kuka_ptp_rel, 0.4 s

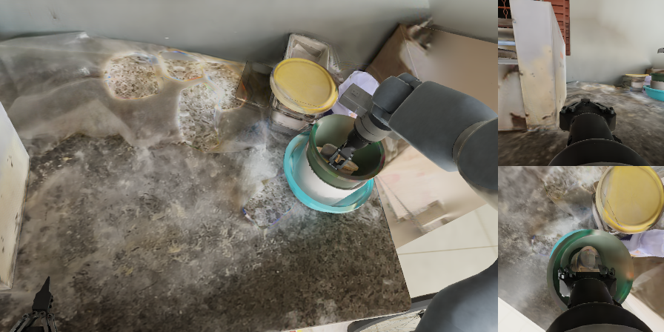R joints -113 -60 27 68 93 -21 -42, 566 -485 134, 13 -7 -99, 69 -71 14, 80. L joints 119 -77 -21 -130 0 -16 -10, 317 165 119, 99 -10 -10, -10 -100 0, 0. Camera 144 0 857, 47 -29 -84, -14 -96 25

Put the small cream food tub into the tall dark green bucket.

R: PTP_REL {A1 -1.33, A2 0.22, A3 0.43, A4 -0.19, A5 0.30, A6 0.35, A7 1.08}
R: GRIP(39.8)
L: GRIP(0.3)
